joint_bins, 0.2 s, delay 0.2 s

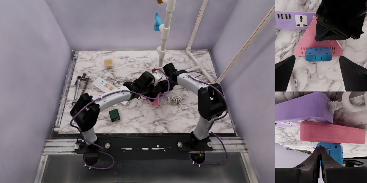R joints 21 104 71 -41 -16 93, 336 -87 74, 15 36 -92, -92 -30 -27, 0. L joints -50 101 74 -17 -3 -4, 305 -45 128, 51 -52 -69, -71 -70 0, 87. Camera -168 40 952, 50 -1 -87, -1 -100 0

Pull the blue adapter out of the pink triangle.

128 130 127 124 133 128 0 128 132 127 133 127 128 136
